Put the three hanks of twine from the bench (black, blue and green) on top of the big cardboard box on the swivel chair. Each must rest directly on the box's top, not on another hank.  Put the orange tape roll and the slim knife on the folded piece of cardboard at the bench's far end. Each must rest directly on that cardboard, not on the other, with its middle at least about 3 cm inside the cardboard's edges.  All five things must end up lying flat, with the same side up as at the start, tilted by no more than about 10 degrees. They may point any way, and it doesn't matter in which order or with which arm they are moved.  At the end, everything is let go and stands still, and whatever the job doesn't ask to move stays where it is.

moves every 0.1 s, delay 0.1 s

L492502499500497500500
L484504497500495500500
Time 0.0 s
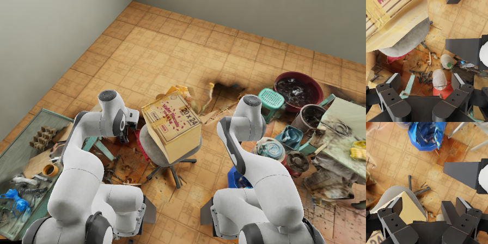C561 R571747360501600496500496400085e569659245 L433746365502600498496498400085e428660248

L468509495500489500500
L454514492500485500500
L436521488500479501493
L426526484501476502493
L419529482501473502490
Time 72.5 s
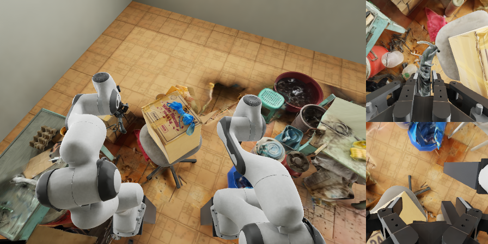C561 R571747360501600496500496400085e569659245 L421751400498600503597501524019e431651284

L576503542495516498490
L576504542495515498490
L576505542495515498490
L575506542496515499490
L565513537496513499490
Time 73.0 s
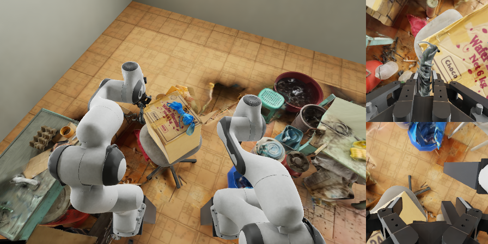C561 R571747360501600496500496400085e569659245 L452751415500600503600500503019e433653299

L555520533496512500490
L535526524496509501490
L521529518496507502490
L508526512498504502490
L502522509499503503490
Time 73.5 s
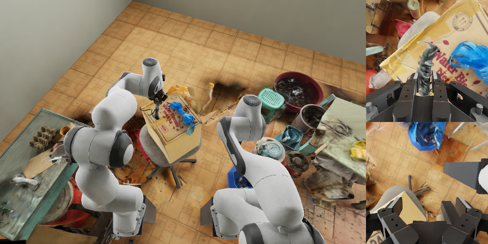C561 R571747360501600496500496400085e569659245 L469760424502600500600498492019e436657314

L498516505500502503490
L497511502500502503490
L497507501500502503490
L497506500
L497506500
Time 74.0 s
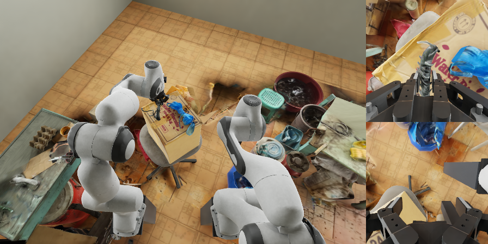C561 R571747360501600496500496400085e569659245 L469764426502600500600498491019e436659318

L497507500
L496506500
L496505499
L496504499
L496503499
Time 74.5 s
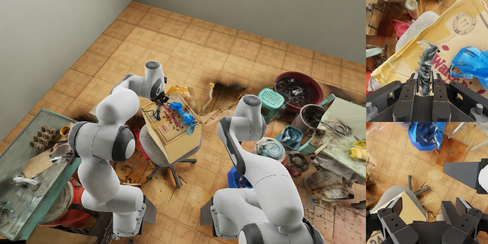C561 R571747360501600496500496400085e569659245 L469765426502600499600498491019e436659318

L496503499
L497503499
L498502499
L498501499
L498500499
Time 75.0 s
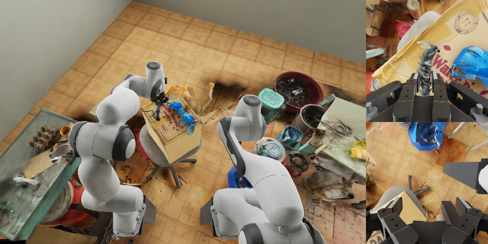C561 R571747360501600496500496400085e569659245 L469766426500600500599500489019e436659319

L498500499
L498500499
hold
hold
hold
hold
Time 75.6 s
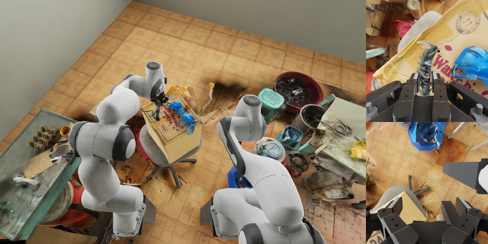C561 R571747360501600496500496400085e569659245 L468766426499600499599500490019e436660319

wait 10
L500504499
L500509499
L500513500
L500515501
L501514504
L502513505
L502511506
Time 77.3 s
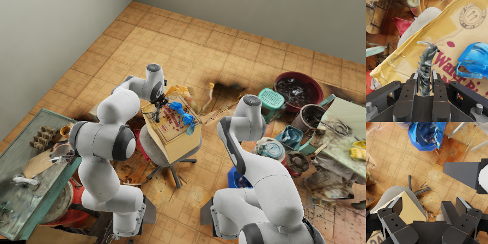C561 R571747360501600496500496400085e569659245 L468770424499600498599501489019e436660319

L502510506
L502509506
L502509506
L502507506501499499525
L502506506501499499525
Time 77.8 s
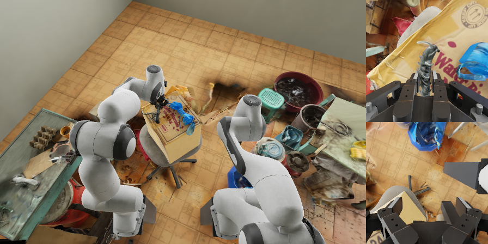C561 R571747360501600496500496400085e569659245 L468771424499600498599501489019e436660320

L502505507502499499525
L503504507502500499516
L503504506
L503504505
L502504503
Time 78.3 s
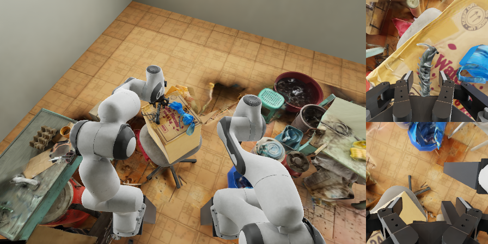C561 R571747360501600496500496400085e569659245 L468772425500600499599500490044e436660320

L501502502
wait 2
L500498501
L500498501
L500488501
L500477501
L498456498
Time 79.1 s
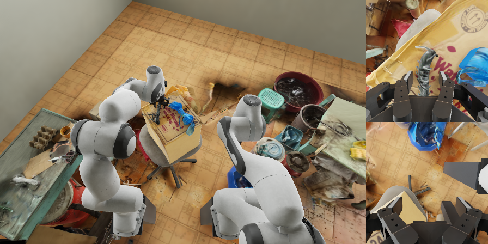C561 R571747360501600496500496400085e569659245 L469772426500600500599500490044e436660320

L495437494499499500500
L473434478500495500500
L452438463501490499500
L431459446502486499500
L418478433502483498500
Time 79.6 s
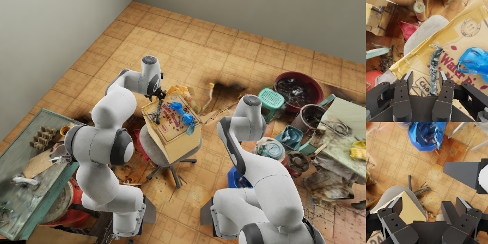C561 R571747360501600496500496400085e569659245 L458753425497600503600503497044e435656310

L413493424502482497505
L414500423503482497505
L417502425504483496506
L420501427505484497500
L422502429506484497500
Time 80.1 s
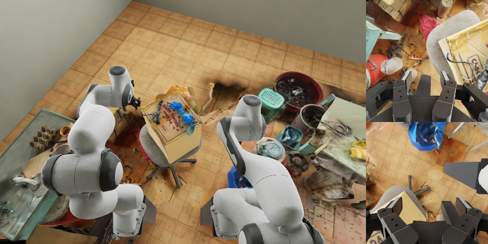C561 R571747360501600496500496400085e569659245 L423752402496600504598503521050e431652286

L422503430506485498500
L422505431506485499500
L420507432506486500500
L420510434505486501500
L421512435505486502500
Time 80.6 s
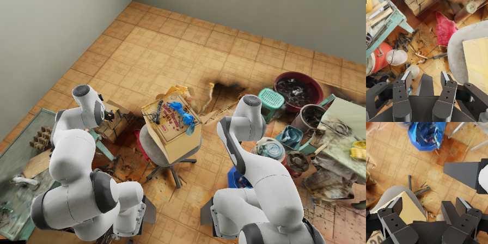C561 R571747360501600496500496400085e569659245 L390754380496600508590500543050e431653269

L422515437505486502505
L423517438504487502505
L423519439504487502506
L424521440504487503500
L423524442503487503500
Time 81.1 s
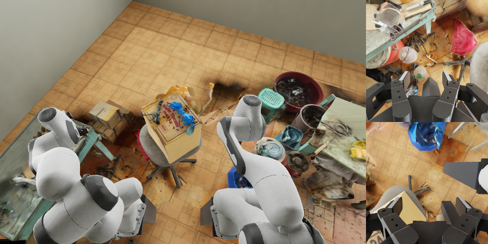C561 R571747360501600496500496400085e569659245 L358760358491599513579500561056e432653265

L422529444502487502500
L420535446501488502500
L418538448500488502500
L416540449499488502500
L414541451499488501500
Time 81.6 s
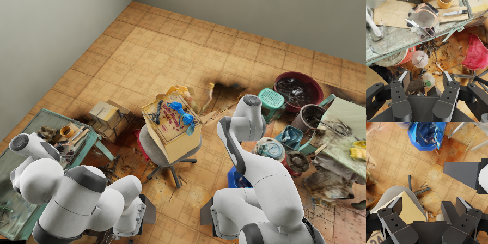C561 R571747360501600496500496400085e569659245 L329769336485598516566499575056e424653273

L413544452499488501505
L412546452498488502505
L412548453497488502507
L412549454497488502500
L412550454497488502500
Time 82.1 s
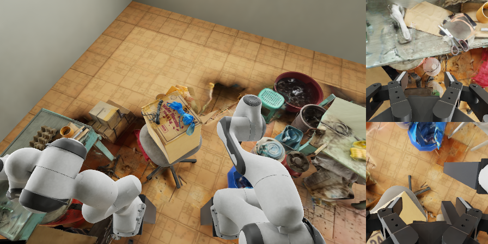C561 R571747360501600496500496400085e569659245 L299783317480597515552498585063e404657294

L411551452498488502500
L412552452499488501500
L413551453501488501500
L413551456503488501500
L412551457504488501500
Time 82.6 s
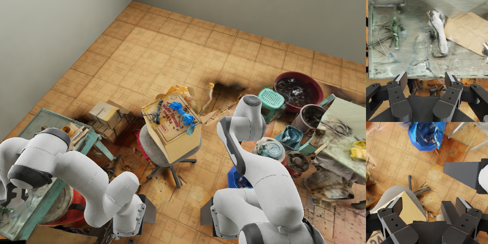C561 R571747360501600496500496400085e569659245 L268799297474596507536503593063e379675308

L417552462504490501505
L421553466504490502505
L434550477505491502505
L445546486505493501500
L460538495505495501500
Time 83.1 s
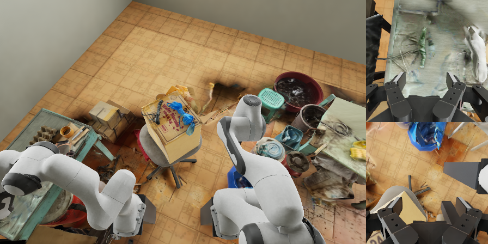C561 R571747360501600496500496400085e569659245 L243816282472596503525504597068e360697306

L470529500505496501500
L479520502505497501500
L485514503506498501500
L489510503506498500500
L492508502506498500500
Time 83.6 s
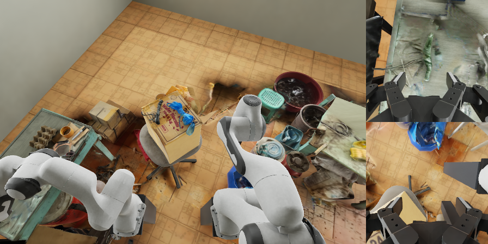C561 R571747360501600496500496400085e569659245 L237824281471596502524505597068e354709304

L494506501506498500500
L495505501506498500500
L496504501506498500500
L496504501505498500500
L496504501505498500500
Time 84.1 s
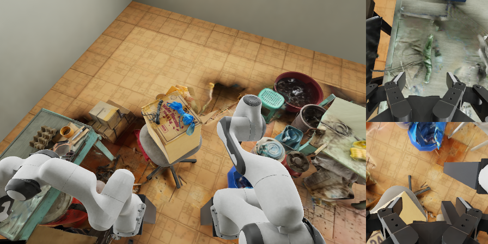C561 R571747360501600496500496400085e569659245 L236824281471596503523504597068e354711304

L496504502505498500500
L497503501504499500500
L498502500
hold
hold
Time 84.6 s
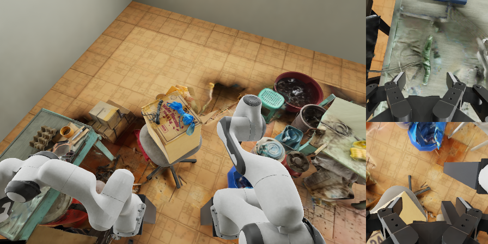C561 R571747360501600496500496400085e569659245 L235825281471595506521500598068e353712302

hold
hold
hold
hold
hold
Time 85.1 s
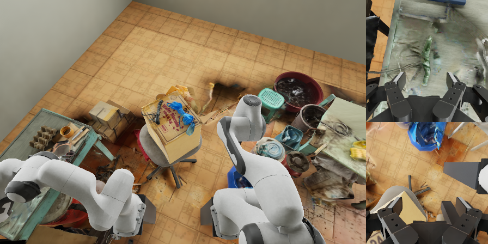C561 R571747360501600496500496400085e569659245 L235825282471595507522500598068e353712302

L497506500
L493513501500499501500
L486525503
L480536503499498502500
L478541502499498502500
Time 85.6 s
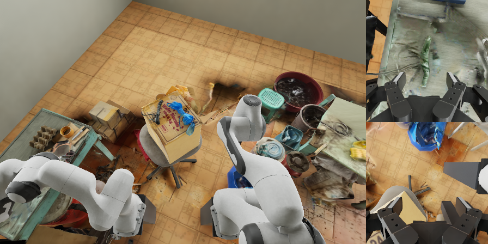C561 R571747360501600496500496400085e569659245 L233829283471595507523500597068e352717302

L477542501498497502500
L479536500499497502500
L481528499499498502500
L483520499499498502500
L486513498
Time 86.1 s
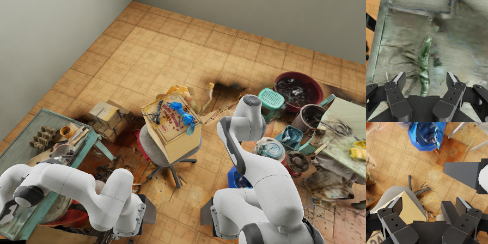C561 R571747360501600496500496400085e569659245 L229843284470595506522501597068e350731300

L488509498
L491506498
L493505498
L494504497
L495504497
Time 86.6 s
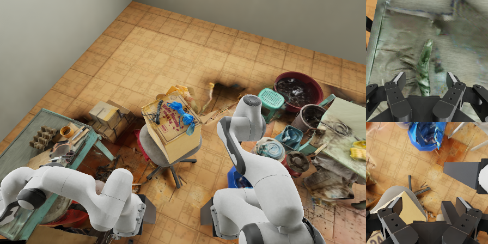C561 R571747360501600496500496400085e569659245 L226846284469595507522501598068e350737298

L495503497
L496503497
L496503496
L497502496
L497501496
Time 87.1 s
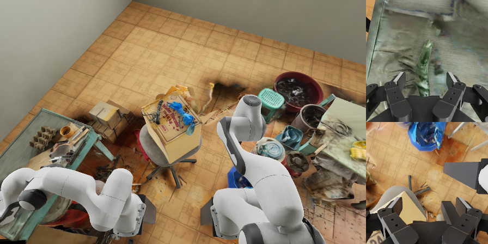C561 R571747360501600496500496400085e569659245 L226847284468595507522500598068e350738297

L497500496
L497500496
L498500495
L498500495
L499500496
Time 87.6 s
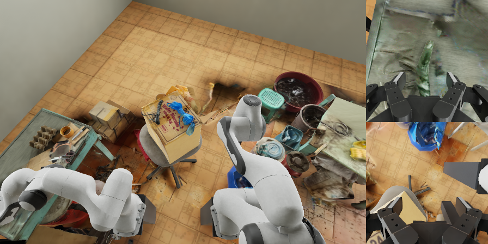C561 R571747360501600496500496400085e569659245 L225847284469595506521501598068e349739297

L499500498
hold
hold
hold
hold
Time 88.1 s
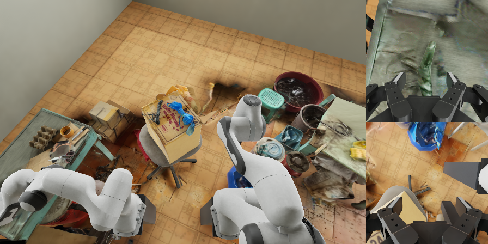C561 R571747360501600496500496400085e569659245 L225847283469595505521502598068e349740296

hold
L501500500500500500460
L501500500500500500460
L501500500500500500460
L501500500500500500460
L501500500500500500464
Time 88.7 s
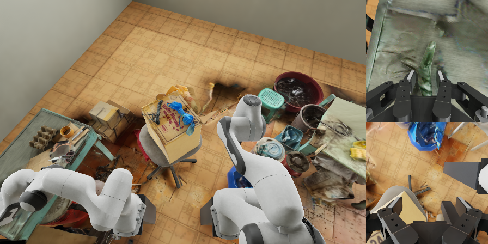C561 R571747360501600496500496400085e569659245 L225847283469595505521502598027e349740296

L501500500500500500474
L501500500500500500477
L501500500500500500477
L501500500500500500477
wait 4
L501491500
L501482500
L501463500
L502446500
L508426503
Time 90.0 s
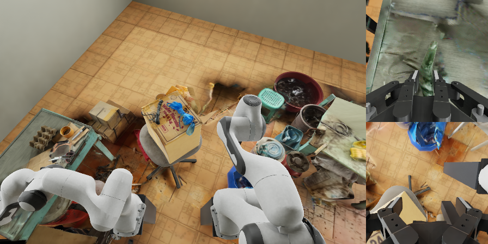C561 R571747360501600496500496400085e569659245 L224842283467594504520502598023e350734298

L517414507500502499490
L540417516501504497490
L561424523501506496490
L583439530501508496490
L596451534501509496490
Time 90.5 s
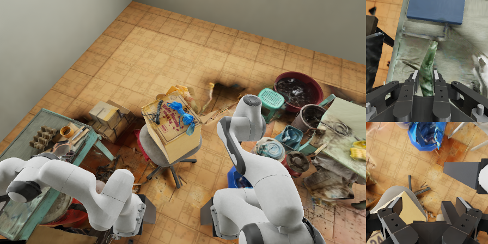C561 R571747360501600496500496400085e569659245 L229815287466594505524503597023e356709304

L604458537501510497490
L606460538501510498490
L604459538502510499490
L602457537502511499490
L600455536502511499490
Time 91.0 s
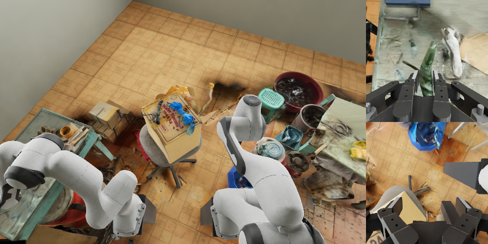C561 R571747360501600496500496400085e569659245 L261802300469595508534503594023e375680309

L599454534502511500490
L597454534502511500490
L597454535502510500490
L594456534503510500490
L572466527504507500490
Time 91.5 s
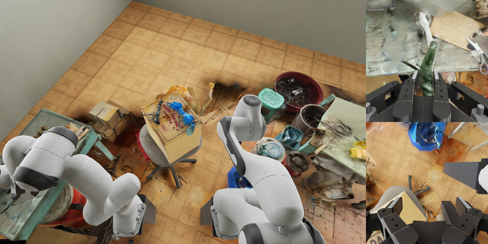C561 R571747360501600496500496400085e569659245 L291787312471595508546507589023e398661302

L566470526506506500490
L551476519505505500490
L558471523505506501490
L569466529505508501490
L581461534505509501490
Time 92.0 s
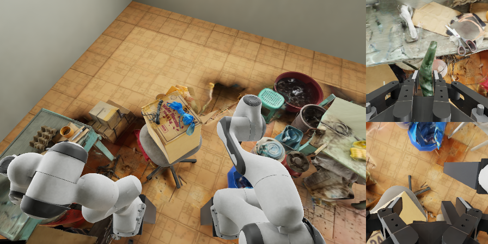C561 R571747360501600496500496400085e569659245 L312780321473596511552505585023e416653282

L588457535505509501490
L591456533505510502490
L591458530504510502490
L591461528503509502490
L590464527502509502490
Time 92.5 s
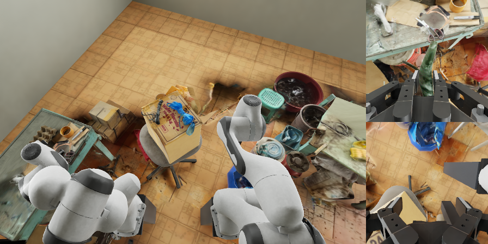C561 R571747360501600496500496400085e569659245 L343768336476596517562502579023e438655262

L589468527502509503490
L590470530503509502490
L592473532503509501490
L592476533504508501490
L591478533503508501490
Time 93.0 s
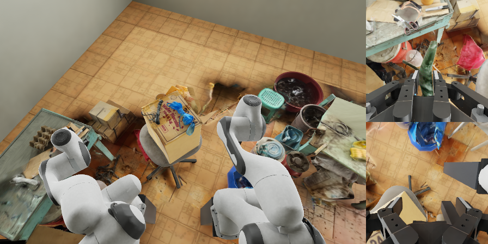C561 R571747360501600496500496400085e569659245 L375758349477595519571503571023e452665244

L590481532503508501490
L589484531503508500490
L588486531502508500490
L587487532502508499490
L587486533501508499490
